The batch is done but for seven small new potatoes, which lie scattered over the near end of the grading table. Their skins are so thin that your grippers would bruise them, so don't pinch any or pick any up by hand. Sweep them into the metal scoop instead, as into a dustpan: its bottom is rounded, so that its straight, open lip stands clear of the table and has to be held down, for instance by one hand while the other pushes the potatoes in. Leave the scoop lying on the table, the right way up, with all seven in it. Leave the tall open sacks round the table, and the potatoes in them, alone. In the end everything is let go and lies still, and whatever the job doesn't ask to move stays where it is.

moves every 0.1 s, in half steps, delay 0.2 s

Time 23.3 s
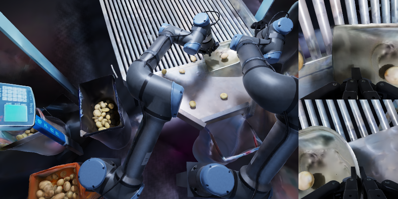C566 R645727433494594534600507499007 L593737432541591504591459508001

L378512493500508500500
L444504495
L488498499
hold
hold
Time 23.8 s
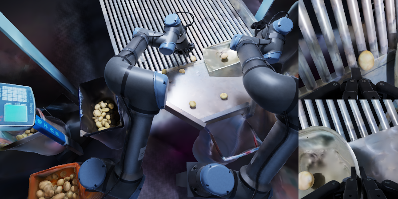C566 R645727433494594534600507499007 L563740432542591501591458503001

hold
R496502498 L502508500
R493504493 L506518503
R487506489500504500493 L510524505
R481508486500506502493 L512528505
R479508484500506502493 L510526505
R480508482500506502493 L510528503
R479508484500506496493 L510528501
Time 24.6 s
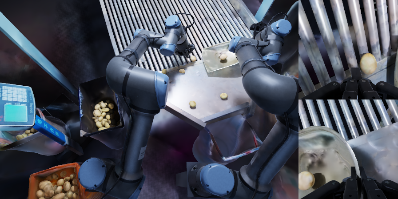C566 R644728430494594534600508496007 L564744433542591501591458503001

R479508484501506490493 L510528501
R479510484501506484493 L512524501
R480508482501506484493 L518520502
R483508486501504486493 L524512500
R487506489501502488493 L528508500
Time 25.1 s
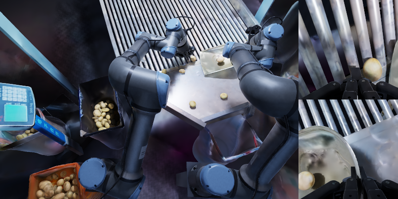C566 R639730426501594535600502492007 L566749434542591501591458503001

R492504495499502494493 L528506500
R496502498 L528508498
L528506498
R498504500 L530506499
R498504500 L524504500
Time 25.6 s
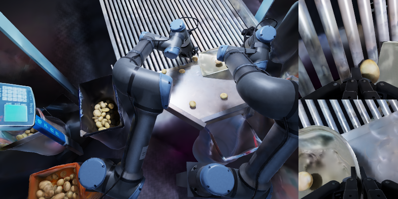C566 R637730425508594535599496490007 L572750434542591501591458503001

L516504499
L512504499
L512506499
L514506499
L512504499
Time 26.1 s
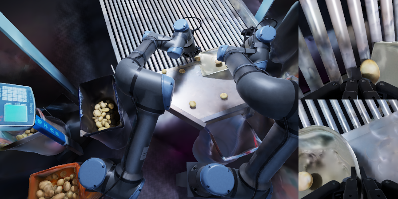C566 R637730425508594535599496490007 L576750434542591501591458503001

L520504500
L526504498
R492498499502500504493 L530500499
R484494501501500506493 L528496498
R476492500501500506493 L530492501
